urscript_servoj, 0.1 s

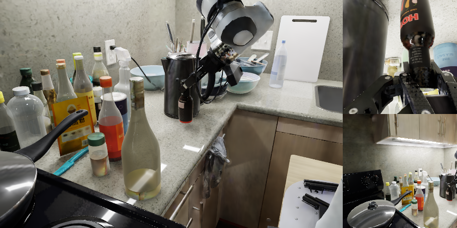R joints 7 5 -39 -138 91 153 -118, 504 -283 154, 68 5 -73, -9 100 -2, 34. Camera 159 469 422, 43 -81 -41, -88 -47 0
servoj([0.1136, 0.0917, -0.6873, -2.4063, 1.5880, 2.6626, -2.0531])
rq_move(158)

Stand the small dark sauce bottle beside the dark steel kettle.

servoj([0.0888, 0.0016, -0.7118, -2.4860, 1.5378, 2.6203, -2.0943])
rq_move(255)
